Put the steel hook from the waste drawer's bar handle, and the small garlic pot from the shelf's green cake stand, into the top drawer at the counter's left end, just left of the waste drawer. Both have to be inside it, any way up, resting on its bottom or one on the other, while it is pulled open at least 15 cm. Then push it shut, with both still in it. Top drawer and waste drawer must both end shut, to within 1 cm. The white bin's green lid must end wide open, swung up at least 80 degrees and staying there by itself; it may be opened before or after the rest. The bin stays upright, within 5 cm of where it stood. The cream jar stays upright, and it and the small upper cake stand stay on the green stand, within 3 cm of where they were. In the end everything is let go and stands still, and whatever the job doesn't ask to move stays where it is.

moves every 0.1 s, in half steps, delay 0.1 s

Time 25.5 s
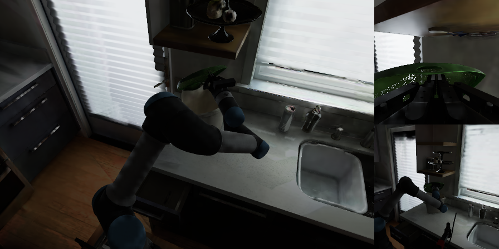C544 R526654500470491595595500530001

R455484576505490503499
R461494565504494502499
R467500553
R468504551502496501499
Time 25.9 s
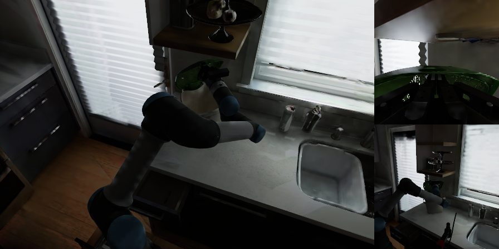C544 R519651512466488593594499534001

R475504543
R477506540
R487504525
R493506512
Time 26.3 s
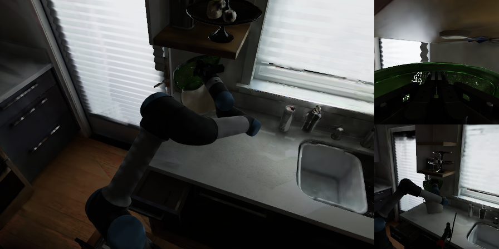C544 R514651518465487593593499536001

R500506504
R500506504
R500506504
R501506503
R499504502
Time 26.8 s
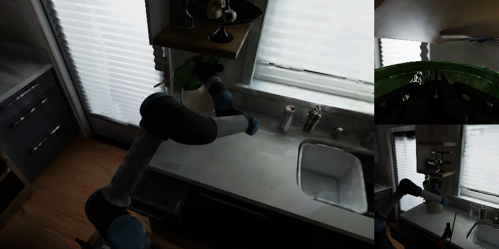C544 R514651519465487593593499536001

hold
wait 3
R510504485
R518506471
R539514430
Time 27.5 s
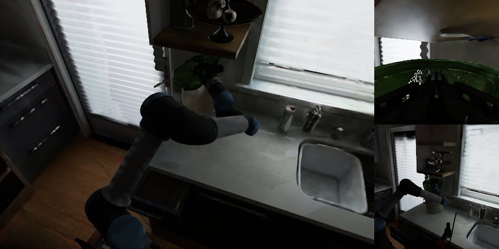C544 R516652517465487593593500536001

R554514402497500501499
R561504369494510499540
R555490359489520499540
R541462354485532494540
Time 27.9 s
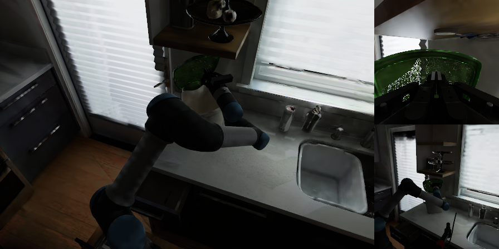C544 R525655497469491595595501531014

R535442358479536493540
R528420384477530492540
R527410406479522493532
R526404439480512494520
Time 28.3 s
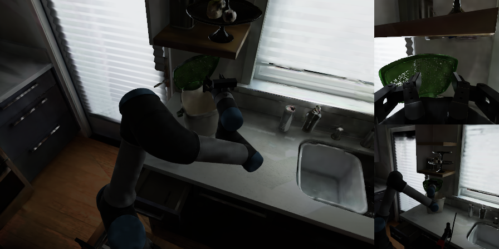C544 R532643476487505599599501513062

R523406453482508495509
R521406473484502496500
R522404480484498496500
R523404487484496496500
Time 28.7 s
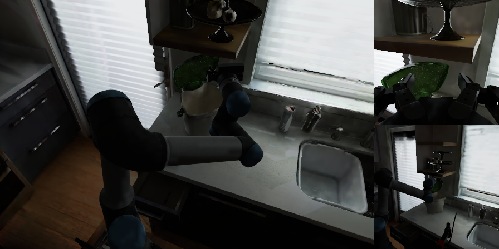C544 R536627470490516598599501510070

R522402489485494494500
R521402491487494495500
R521400491485494494500
R522398489484496496500
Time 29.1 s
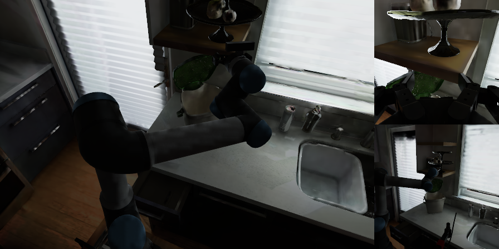C544 R540611469486526596599501514070

R522396489484496496500
R522394489484494496500
R524394490484494496500
R522394498484494496500
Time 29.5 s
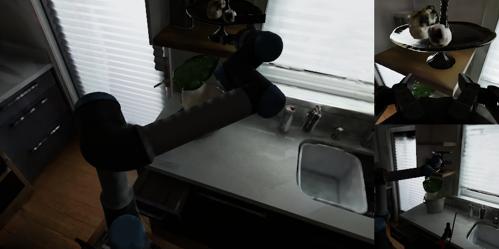C544 R544592467483536592598500518070

R520398506486496497500
R509424516492496498500
R503450520
R498480512
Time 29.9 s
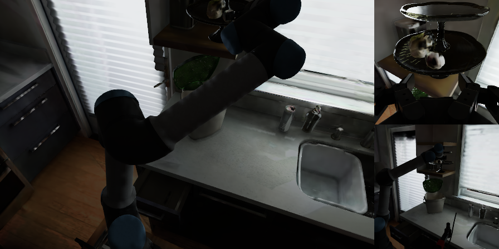C544 R546578469482542589598500520070

R500490504
hold
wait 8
R493506517
R491514534
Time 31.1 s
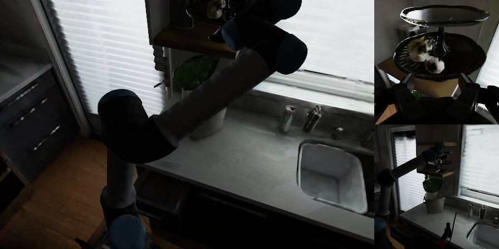C544 R546577470482542589598500520070

R484530564
R483540579
R482546585
R485542578
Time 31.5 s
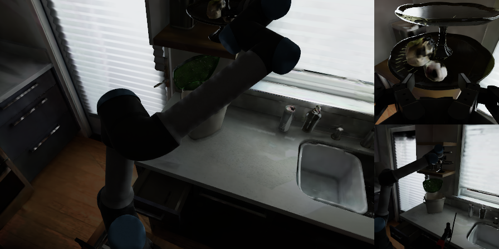C544 R543582482482542589598500520070

R489536562
R491532554
R495520531
R498514517
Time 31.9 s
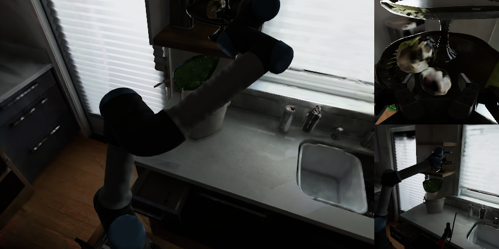C544 R541586492482542589598500520070

R501506503498502499460
R501504503498502499460
R501504503498500499460
R498502504499498502460
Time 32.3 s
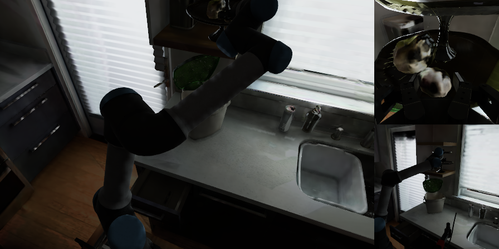C544 R541587492483542589598500519047

R499502502500500500460
R502502501500502500460
R502502501500500500460
hold
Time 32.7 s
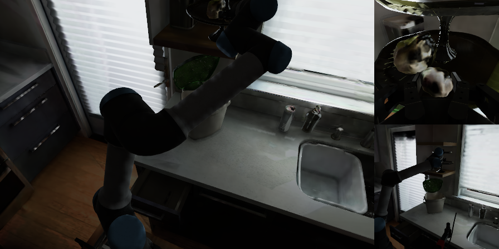C544 R541587492483542589598500519047

hold
hold
hold
hold
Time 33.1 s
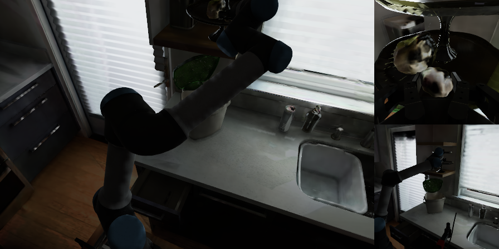C544 R541587492482542589598500520047

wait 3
R503486495
R504472488
R509456462
R511452438
R513450396501502498490
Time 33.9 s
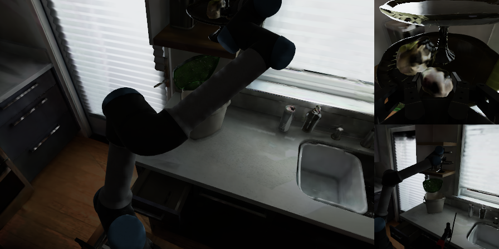C544 R543582487482543589598501520047

R510450371499502497490
R485486370495508497490
R461520386489512499490
R427572416485518499490
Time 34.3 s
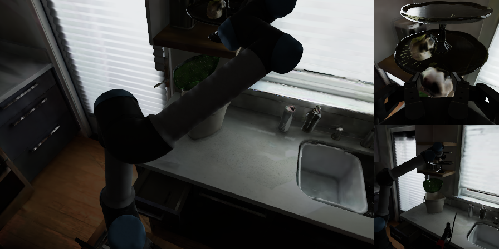C544 R542581466486546588599502515047

R411590432481520497490
R399610451481522497490
R398610453480522499490
R399614455480520499490
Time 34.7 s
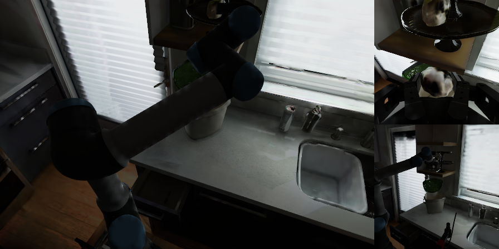C544 R527600455497557582600503502047

R399614455479520498490
R401616456479520498490
R404616455479520500490
R408620456478518502490
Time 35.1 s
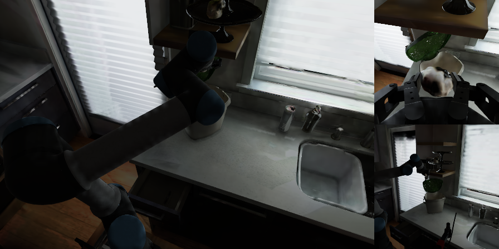C544 R510623447507568573599502488047

R411622455478516502490
R415626455477514501490
R418628454477512501490
R422630456476510503490
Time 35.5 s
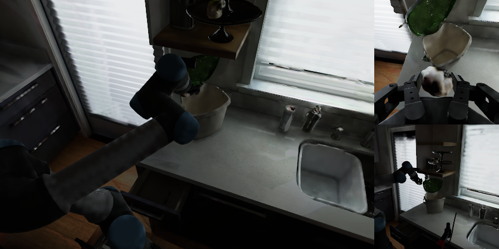C544 R495646439512579561598502479047

R424630455475510505490
R430634456474508506490
R433636455474508506490
R436638455474506506490
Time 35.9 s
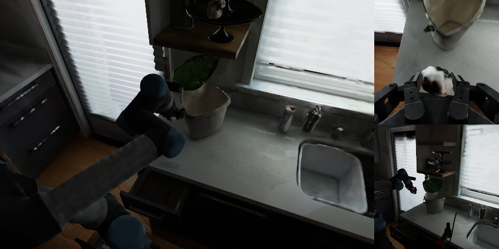C544 R482672430512588546596501473047

R436636455474506506490
R438636455473506508490
R438638458473506508490
R438640458473506508490
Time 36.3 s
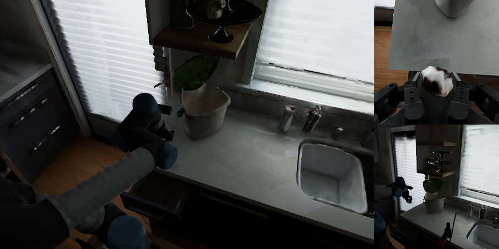C544 R471697422508595529595501468047

R440640459474504506490
R444644461478504507490
R451646465481504506490
R461650470486504504490
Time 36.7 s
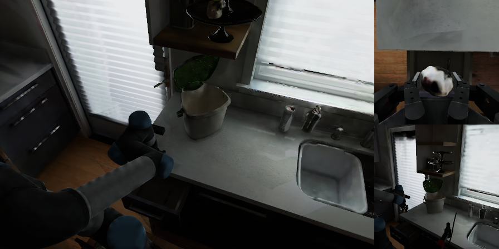C544 R461724414505599514594500466047

R468652476490504502490
R479648484
R486644488
R494632494504500500490
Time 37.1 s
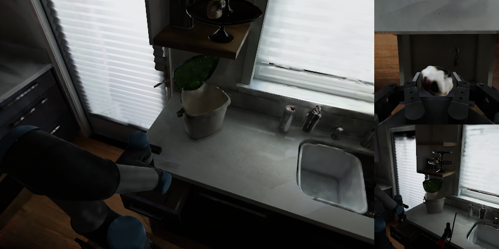C544 R457751411504600509593499464047

R494626494507500499490
R496608498507500499490
R497596496
R500578500
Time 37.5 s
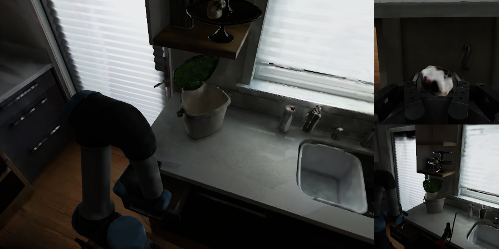C544 R456772410504599512593500464047

R499570502
R500556504
R500550504
R502528505503500499519
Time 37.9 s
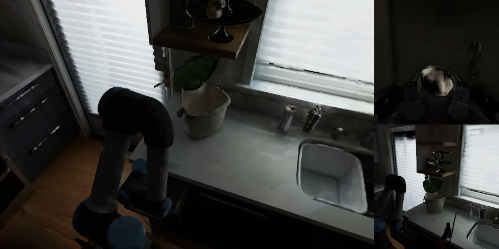C544 R456783409504599512593500464047

R502512505503500499519
R502498508503498499519
R502498505501498498514
R502498505
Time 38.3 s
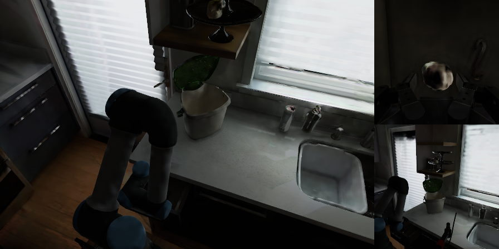C544 R456785409505599512593500464066

R501498503
R501498503
hold
hold
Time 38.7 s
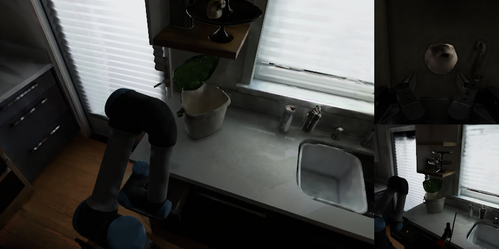C544 R456785410505599512593500464066

hold
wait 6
R499482502
R497464501
R496422500
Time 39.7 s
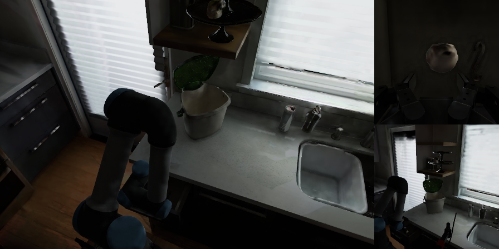C544 R456782410505599513594500465066

R495396497
R494372494
R490368493501502498500
R473384470501504485460
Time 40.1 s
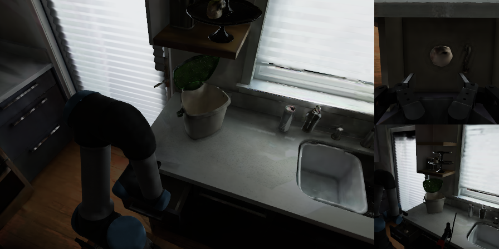C544 R455762409505599513594499465066

R456402451500508470460
R437442426499510454460
R431464418498512449460
R433498412500512448464
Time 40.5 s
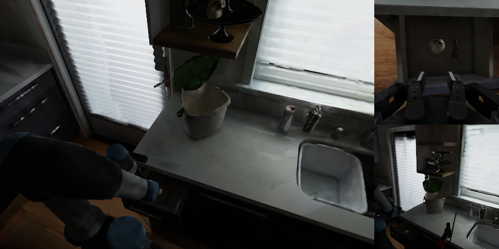C544 R445748398529595512589477460025

R442510417504514450476
R462544423511514454489
R476568426515514456500
R497592437517510464500
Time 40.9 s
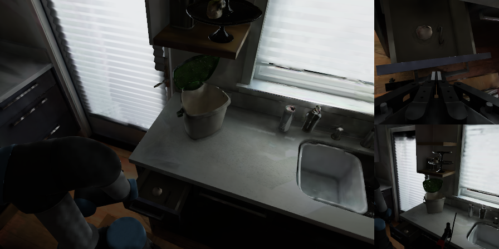C544 R437754385557581513575455451001

R506600446519510469500
R515596463518508475499
R516590470516508479499
R521560502509504487499
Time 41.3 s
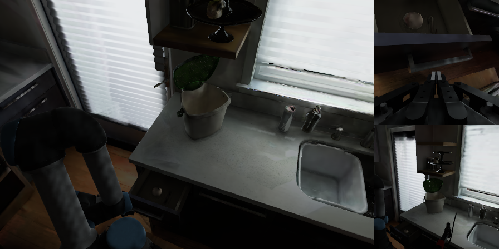C544 R439770378571568518564450442001

R523540526506502492499
R524516549
R524512553
R531504573
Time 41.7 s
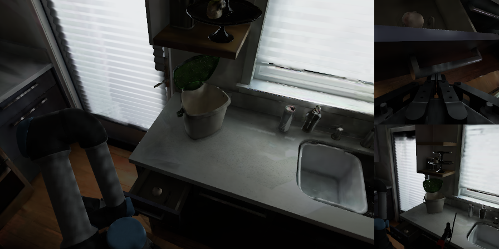C544 R442775384573565520562449440001

R538502590
R544500605
R545500608
R545502608
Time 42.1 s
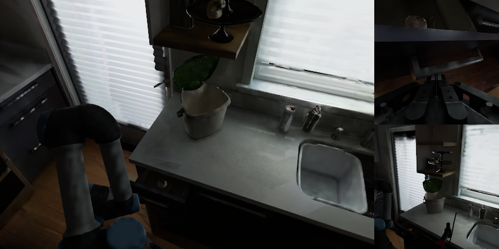C544 R449776402573566519562449440001

R544502605
R536502585
R530502568
R520502547
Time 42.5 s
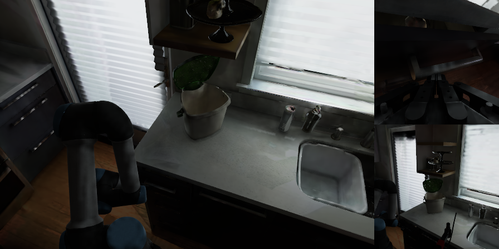C544 R455776418573565520561449440001

R517502541
R514502533
R515502531
R510502519
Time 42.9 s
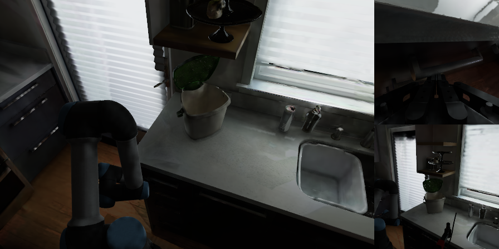C544 R458776425573565520561449440001

R505502507
hold
hold
R493494492498502499540
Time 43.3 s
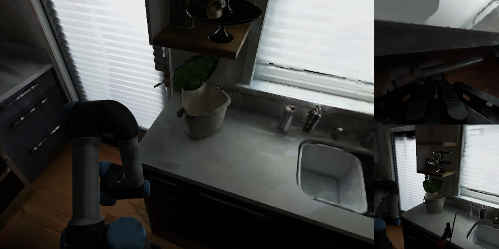C544 R459776426573565520561449440001

R486486484498502499540
R467464464500500500540
R455450449500500500540
R447442442500500500540
